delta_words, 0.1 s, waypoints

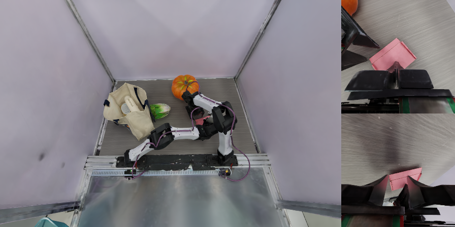R 183 908 492, 26 95 17, 91 -30 28, 60. L 249 907 422, 32 53 79, 93 0 -38, 0. Camera 951, -2 87 50, 100 3 0

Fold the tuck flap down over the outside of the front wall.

R right 5 up 18 near 7 tipaway 0 open 1 L down 2 near 3 cw 1 tipleft 1
